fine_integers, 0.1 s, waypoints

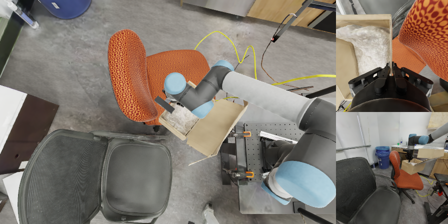R 526 -279 886, -2 1 -100, 77 -64 -2, 5. Camera 557 -74 1868, 0 -15 -99, -100 2 0
52646,-27880,88576,-28330,-13246,172,482

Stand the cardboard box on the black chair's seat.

54011,-23381,95438,-28472,-13179,1,485
